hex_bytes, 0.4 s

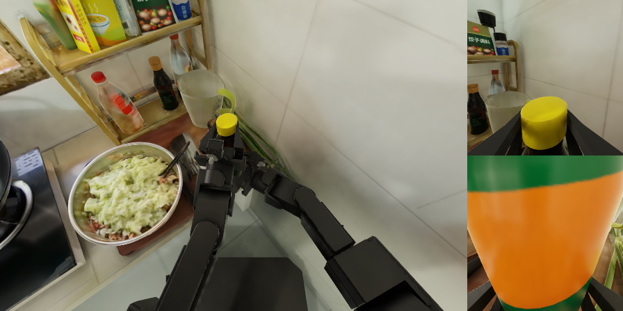R -15 529 284, -81 10 57, 57 -1 82, 69. L -16 361 287, 13 -21 97, 99 -1 -14, 42. Base. Camera 614, 0 86 50, 100 0 0

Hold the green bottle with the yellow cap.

8157F280381180E7F8B5C8FA7F483D7F77C7800FFF800800800
